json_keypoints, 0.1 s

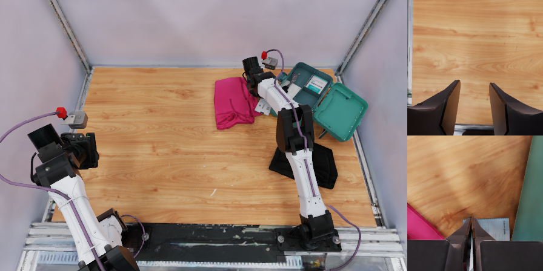R 594 -219 19, 58 -42 -70, -42 -89 18, 0. L 203 380 207, 71 3 -70, 3 -100 -1, 37. Camera -170 18 979, 50 2 -87, 2 -100 -1
{"right": {"points": [524.5, -168.1, 102.9, 597.8, -209.8, 17.0, 589.3, -227.5, 20.6]}, "left": {"points": [117.3, 376.0, 291.8, 203.5, 351.2, 207.1, 201.5, 408.0, 207.6]}}

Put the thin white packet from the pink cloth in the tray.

{"right": {"points": [508.7, -161.2, 103.7, 575.5, -201.4, 11.9, 568.1, -219.4, 16.7]}, "left": {"points": [117.4, 376.1, 291.6, 203.5, 351.1, 206.9, 201.5, 408.4, 207.3]}}
